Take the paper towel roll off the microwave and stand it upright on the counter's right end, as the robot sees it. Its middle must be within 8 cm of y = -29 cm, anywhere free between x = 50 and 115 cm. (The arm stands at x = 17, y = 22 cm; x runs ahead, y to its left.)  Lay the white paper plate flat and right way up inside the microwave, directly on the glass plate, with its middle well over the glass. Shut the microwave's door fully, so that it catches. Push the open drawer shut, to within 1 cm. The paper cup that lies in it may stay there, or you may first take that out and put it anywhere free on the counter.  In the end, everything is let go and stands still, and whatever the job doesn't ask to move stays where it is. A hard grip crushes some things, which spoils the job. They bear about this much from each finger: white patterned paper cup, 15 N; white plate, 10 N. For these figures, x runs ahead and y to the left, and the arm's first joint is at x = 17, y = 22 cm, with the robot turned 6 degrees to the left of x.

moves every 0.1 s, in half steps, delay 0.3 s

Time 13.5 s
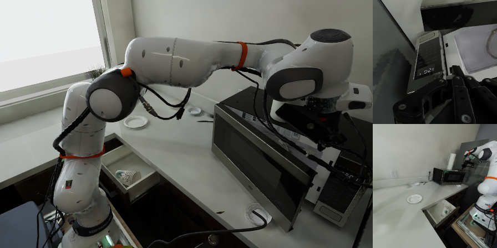C532 R599604379534593513468498595000e458555378

R532568524496508498500
R516578505496508498500
R503574492496508498500
R472550476496508500500
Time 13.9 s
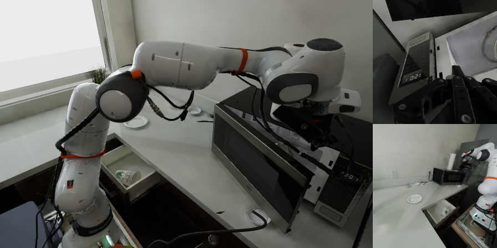C532 R600610386531594513469497595000e461556380

R446526468494508502500
R425504462496508502500
R432492469496508500500
R426490469498510500500
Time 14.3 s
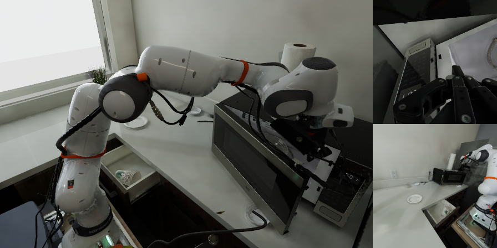C532 R601622386530595511471498596000e461557381

R422494468496510502500
R414498466496510502500
R434500471498508502500
R430498475498508500500
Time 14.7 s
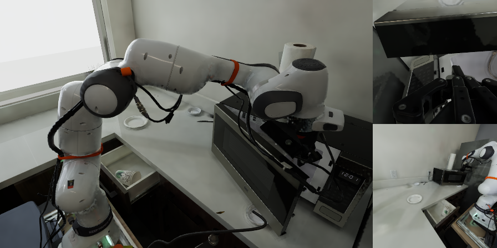C532 R589622380526596508472499596000e452552379

R424498474498508500500
R414500474496508502500
R431498479498506500500
R427498483498506500500
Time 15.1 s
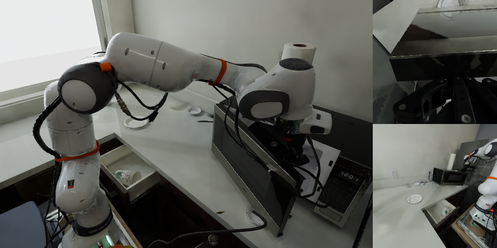C532 R578622376524597507473500596000e443548376

R423498486498504500500
R413498486498504502500
R430496491
R424494494
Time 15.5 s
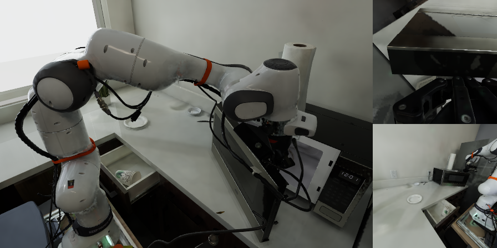C532 R566622373521598505474501596000e433545374

R418494498500504502500
R408496499
R426494501500504502500
R421494504500504502500
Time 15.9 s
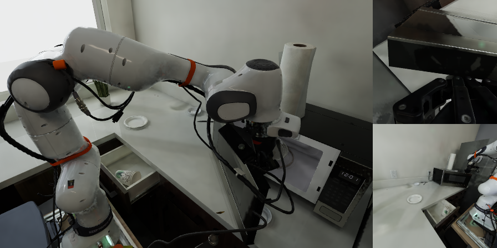C532 R555623372520598504473502596000e423543371

R417494504498504504500
R409494505
R428494503
R425492507500504502500
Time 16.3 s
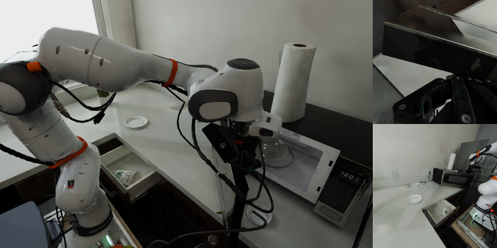C532 R543623373517598504471501596000e412543369

R421492510500504504500
R415492514
R433492509498504502500
R431492513
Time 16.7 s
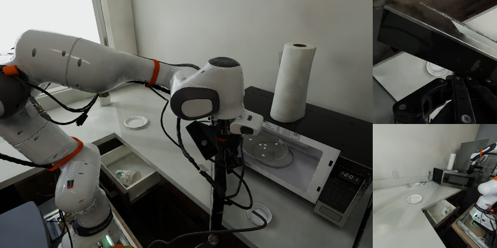C532 R530623375515599503470502595000e402544368

R426492519498504502500
R418492524498504504500
R435492517
R434492523
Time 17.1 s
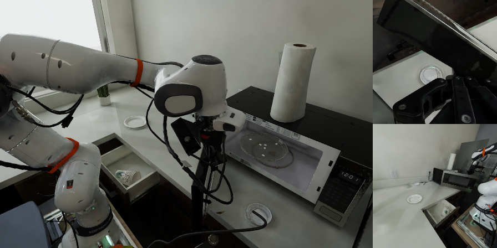C532 R519623378512599502469502595000e392547367

R432492527502506502500
R425492537502504502500
R442490532
R445466538504504502500
